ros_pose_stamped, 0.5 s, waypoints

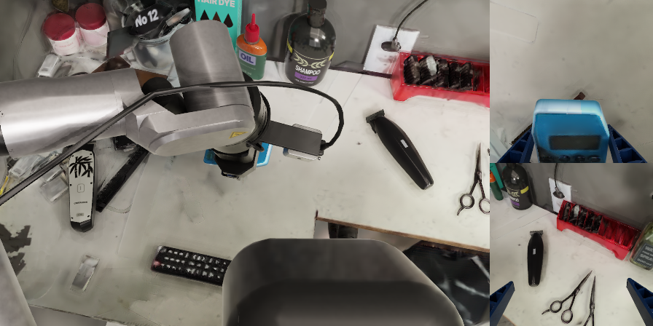R 345 -410 233, 76 31 -57, 39 -92 2, 101. L 416 12 105, 28 -20 -94, -93 19 -31, 59. Camera 3 41 831, 47 -3 -88, -1 -100 3
right_pose: {position: {x: 0.3448, y: -0.4096, z: 0.2330}, orientation: {x: -0.867, y: -0.182, z: -0.455, w: 0.083}}
right_gripper: {position: 0.1010}
left_pose: {position: {x: 0.4158, y: 0.0122, z: 0.1050}, orientation: {x: -0.614, y: 0.770, z: -0.167, w: 0.047}}
left_gripper: {position: 0.0591}

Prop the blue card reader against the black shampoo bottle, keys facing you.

left_pose: {position: {x: 0.4667, y: -0.0189, z: 0.1159}, orientation: {x: -0.758, y: 0.582, z: -0.294, w: -0.002}}
left_gripper: {position: 0.0186}
